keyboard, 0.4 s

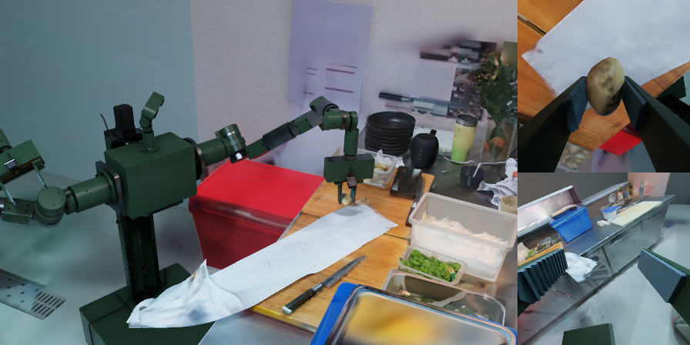R -629 741 1265, 58 38 -72, -81 28 -51, 86. L 290 918 1527, 0 100 0, -98 0 -18, 37. Base. Head 48 29. Camera 1067, 0 47 88, 100 0 0

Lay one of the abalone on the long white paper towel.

L> a17 f60 s46 x6 B 0 0 -0.2
